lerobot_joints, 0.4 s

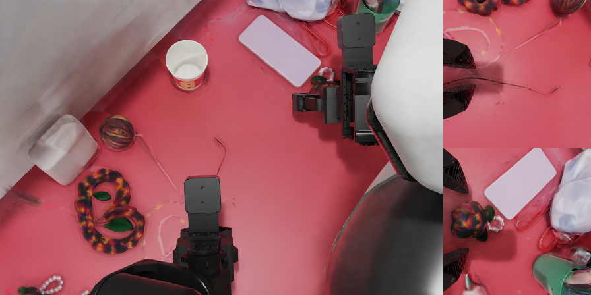R joints 33 -13 19 -127 -61 19 -77, 226 -209 19, 30 -30 -91, -71 -70 0, 81. L joints -17 56 -62 -129 67 53 35, 232 107 14, 27 -30 -91, -74 -67 0, 23. Camera 134 184 953, 18 -21 -96, -76 -65 0
{"right_j1.pos": 32.5, "right_j2.pos": -13.1, "right_j3.pos": 18.6, "right_j4.pos": -127.4, "right_j5.pos": -61.1, "right_j6.pos": 18.8, "right_j7.pos": -76.9, "right_grip.pos": 88, "left_j1.pos": -16.9, "left_j2.pos": 55.9, "left_j3.pos": -62.3, "left_j4.pos": -128.7, "left_j5.pos": 66.9, "left_j6.pos": 52.9, "left_j7.pos": 34.9, "left_grip.pos": 24}

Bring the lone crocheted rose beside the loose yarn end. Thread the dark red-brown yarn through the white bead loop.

{"right_j1.pos": 31.6, "right_j2.pos": -14.5, "right_j3.pos": 19.5, "right_j4.pos": -126.6, "right_j5.pos": -61.7, "right_j6.pos": 17.7, "right_j7.pos": -77.0, "right_grip.pos": 88, "left_j1.pos": -16.9, "left_j2.pos": 55.2, "left_j3.pos": -62.9, "left_j4.pos": -127.6, "left_j5.pos": 65.5, "left_j6.pos": 52.2, "left_j7.pos": 34.0, "left_grip.pos": 23}
